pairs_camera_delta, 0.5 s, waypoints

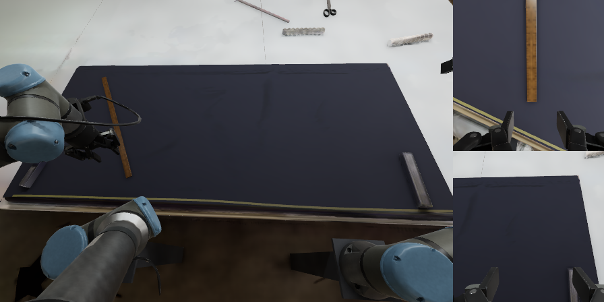R 483 -166 400, 5 -3 100, 100 2 -5, 88. L -388 13 646, 5 47 88, 90 -40 16, 56. Camera 726, -5 -47 -88

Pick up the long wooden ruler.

L: position x=+4 y=+50 z=+94 rotation rx=+0.0 ry=+0.0 rz=+0.1 grip=-1
